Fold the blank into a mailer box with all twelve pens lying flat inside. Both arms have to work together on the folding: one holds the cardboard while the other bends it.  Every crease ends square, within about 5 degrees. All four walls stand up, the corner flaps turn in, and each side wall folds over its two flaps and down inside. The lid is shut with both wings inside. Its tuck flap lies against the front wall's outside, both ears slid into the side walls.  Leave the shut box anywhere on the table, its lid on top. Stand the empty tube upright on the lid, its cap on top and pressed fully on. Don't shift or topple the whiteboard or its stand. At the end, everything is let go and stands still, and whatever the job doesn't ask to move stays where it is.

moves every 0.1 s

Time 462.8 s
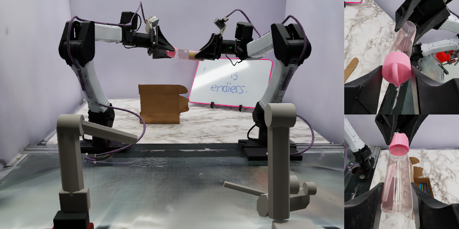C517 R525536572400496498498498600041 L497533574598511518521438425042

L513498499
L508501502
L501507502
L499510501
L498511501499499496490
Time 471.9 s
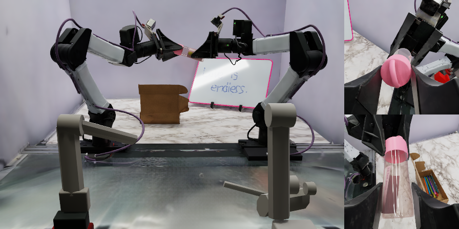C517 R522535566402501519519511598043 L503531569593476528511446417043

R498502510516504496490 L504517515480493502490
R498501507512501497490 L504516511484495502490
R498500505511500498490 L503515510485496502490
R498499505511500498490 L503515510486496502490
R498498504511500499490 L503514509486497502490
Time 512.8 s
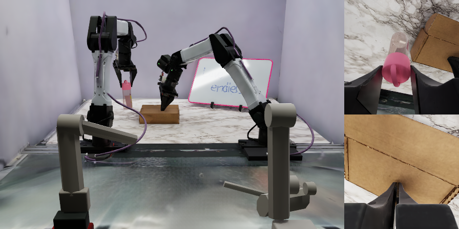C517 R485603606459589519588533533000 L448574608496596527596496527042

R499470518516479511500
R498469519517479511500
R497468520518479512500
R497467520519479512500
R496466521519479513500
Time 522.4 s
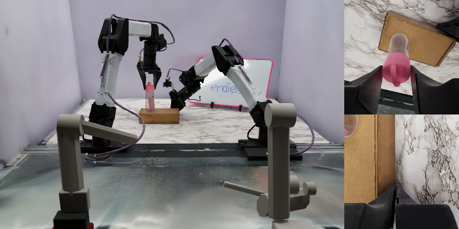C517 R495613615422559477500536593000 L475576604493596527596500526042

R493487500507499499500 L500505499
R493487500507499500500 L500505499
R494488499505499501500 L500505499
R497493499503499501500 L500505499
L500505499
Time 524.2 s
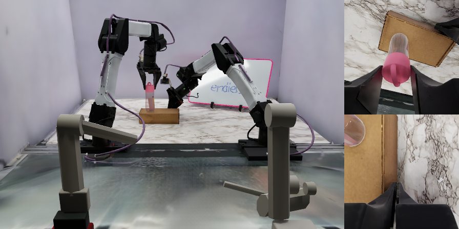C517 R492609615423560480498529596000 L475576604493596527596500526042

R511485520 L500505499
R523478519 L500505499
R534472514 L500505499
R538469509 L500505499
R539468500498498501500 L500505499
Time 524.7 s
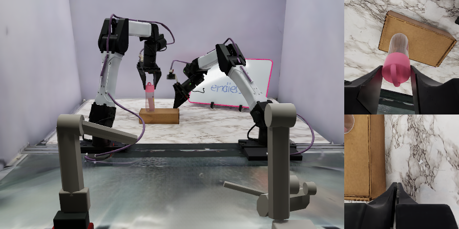C517 R501605622423562482501529596000 L475576604493596527596500526042

R537463494499497502500 L500505499
R533458492501497503500 L500505499
R530452492502497505500 L500505499
R519456493503497505500 L500505499
R510467492501497504500 L500505499
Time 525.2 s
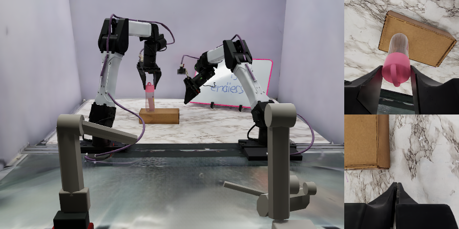C517 R514598622424562482501529596000 L475576604493596527596500526042

R502479491500498503500 L500505499
R499482493500498503500 L500505499
R498482495501499504500 L500505499
R498482495501499504500 L500505499
R498483496501499503500 L500505499
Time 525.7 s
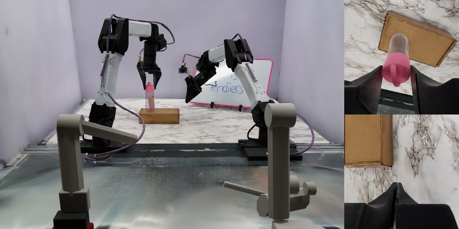C517 R515596621423561481500530595000 L475576604493596527596500526042

R498485497 L500505499
R499492498 L500505499
R500498499 L500505499
L500505499
L500505499
L500505499
L500505499
L500504499
L500504499
L500505499
L500505499
L500505499
L500504500
L500503500500500500490
L500503500
L500503500
L500503500500500500514
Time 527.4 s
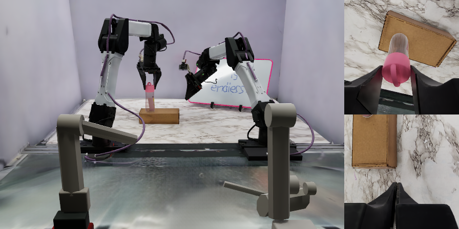C517 R514593620422560480498529596000 L475576604493596527596500527042

L500503500500500500505
L500503500500500500505
hold
L500492500
L500490500503500499500
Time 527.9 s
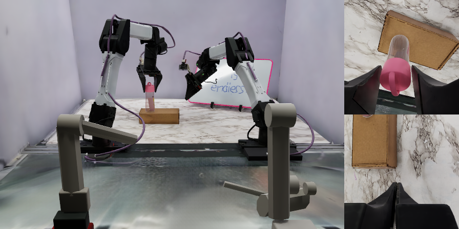C517 R514593620422560480498529596000 L475580605491596525596502527047

L500491500
L500491500502500499523
L500491499502500499523
L500491499502500499517
L500493500
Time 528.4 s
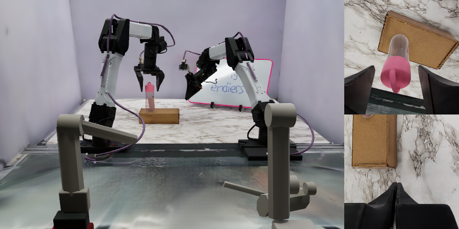C517 R514593620422560480498529596000 L475578605492596527596501527070

L500495500
hold
hold
L500493499
L501485497
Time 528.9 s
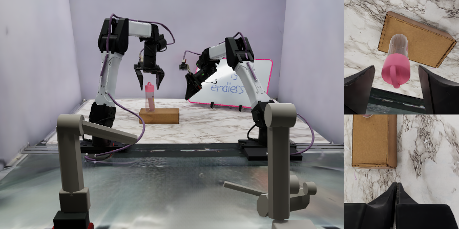C517 R514593620422560480498529596000 L475576605493596528596499527070

L501474495
L501468492
L491470485500500503500
L481477479502500505500
L472488475503500507500
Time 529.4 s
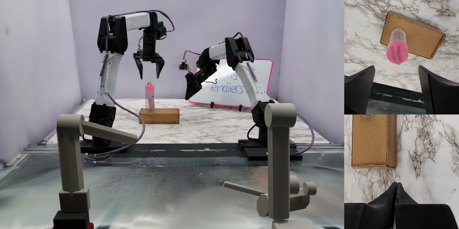C517 R514593620422560481498529596000 L475563602493594533596497527070

L470490477505500506500
L473492483506501505500
L480498491505501505500
L484503498504501505500
L487505501503501504500
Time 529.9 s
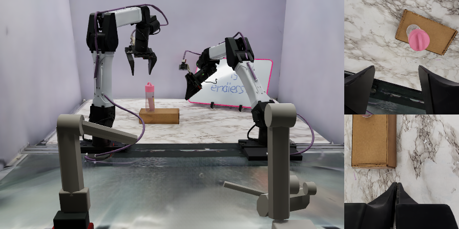C517 R514593621422560481498529596000 L467558594490591540596499527070

L488505501503501504500
L489504501504501503500
L489502500504501503500
L489502501504501503500
L490503501503501503500
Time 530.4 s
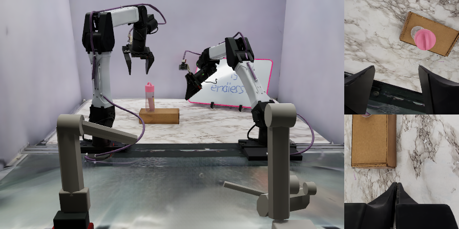C517 R514593621422560481499529596000 L464556592488589544596499527070

L492505503502501502500
L494507504
L495507505
L496508506
L496508506
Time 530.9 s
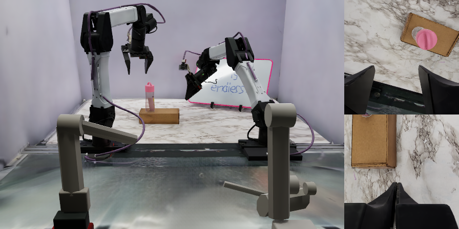C517 R514593621422560481499529596000 L463556592488588546597499526070

L495508505
L496507504
L498504503
L500502503
hold
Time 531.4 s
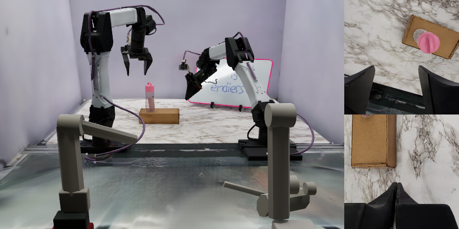C517 R514593621422560481499529596000 L462557593488588546597500526070

hold
hold
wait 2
R500500500500500500540
R500500500500500500540
R500500500500500500540
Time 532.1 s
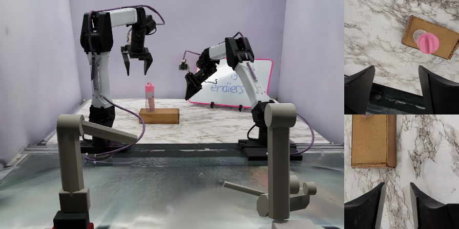C517 R514593621422560481499529596039 L462557593488588546597500526070

R500500500500500500532
R500500500500500500528
R500500500500500500518
hold
hold
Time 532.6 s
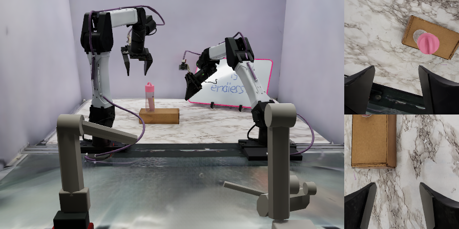C517 R514593621422560481499529596069 L462558593487588546597500526070

hold
hold
hold
hold
hold
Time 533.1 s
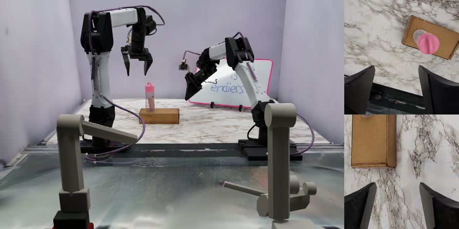C517 R514593621422560481499529596069 L462558593487588546597500526070

hold
hold
hold
hold
hold
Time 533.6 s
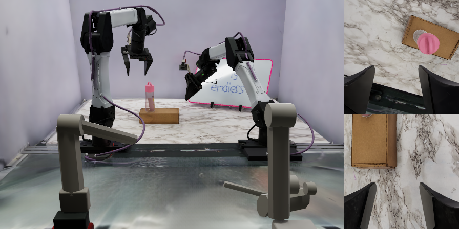C517 R514593621422560481499529596069 L462558593487588546597500526070

done
